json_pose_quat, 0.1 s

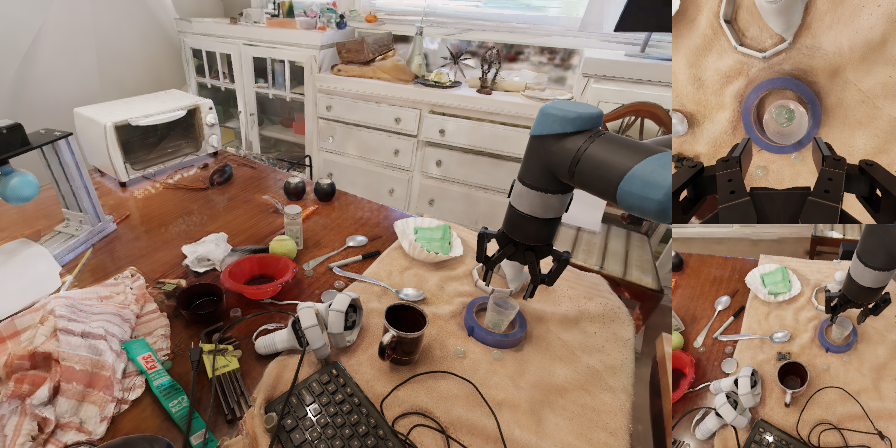R 389 -71 119, 0 0 -100, -100 -3 0, 54. Camera 377 503 552, 45 -71 -54, -84 -55 2
{"arm": {"position": [0.389, -0.071, 0.119], "rotation": [0.001, -0.717, 0.697, 0.002], "gripper": 0.054}}

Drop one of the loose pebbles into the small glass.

{"arm": {"position": [0.378, -0.041, 0.106], "rotation": [0.001, -0.758, 0.652, 0.002], "gripper": 0.030}}
